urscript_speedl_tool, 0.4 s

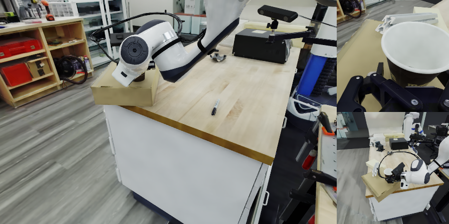R -136 301 781, -16 47 87, 98 0 18, 88. Camera 437, 0 56 83, 100 0 0

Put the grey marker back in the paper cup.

speedl(in_tool([-0.001, 0.010, -0.152, -0.01, -0.04, 0.00]), a=5)
rq_move(0)
